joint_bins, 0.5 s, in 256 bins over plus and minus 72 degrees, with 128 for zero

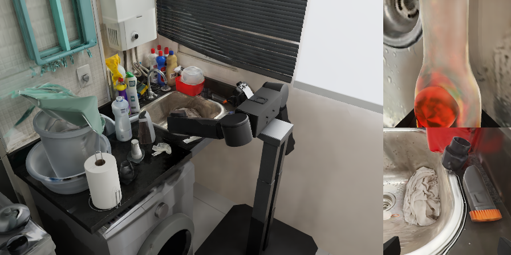R joints 10 13 -18 -144 -12 -6 67, 312 -317 88, 92 -20 -34, -19 -98 5, 70. L joints 71 5 -110 42 38 -28 -36, 576 -62 -165, 41 -11 -90, -88 21 -43, 42. Camera -546 1276 1097, 49 -67 -56, -81 -59 0

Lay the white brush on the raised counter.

128 128 128 128 128 128 128 180 132 119 134 144 122 129 133 0
